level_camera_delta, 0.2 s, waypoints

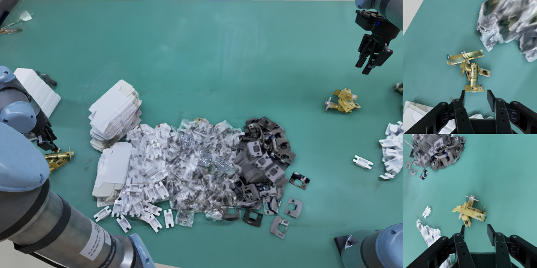R 477 723 636, -24 92 -32, -2 33 94, 48. L -611 764 427, -9 99 -11, -39 7 92, 47. Camera 868, -9 87 49, 99 11 0

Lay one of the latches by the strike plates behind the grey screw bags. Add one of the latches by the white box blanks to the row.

R500501500515441521498 L500511499499501500498
